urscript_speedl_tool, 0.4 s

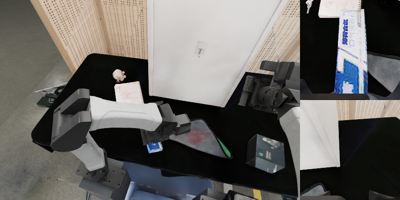R 370 482 359, 23 66 71, 95 -1 -30, 74. L 3 644 298, -22 85 49, 95 8 29, 52. Camera 725, -1 78 62, 100 1 0

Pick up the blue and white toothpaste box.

speedl(in_tool([-0.019, -0.047, -0.005, -0.14, -0.16, 0.20]), a=5) # right
rq_move(0) # right
speedl(in_tool([0.007, -0.008, -0.012, -0.32, 0.05, 0.62]), a=5) # left
rq_move(152) # left
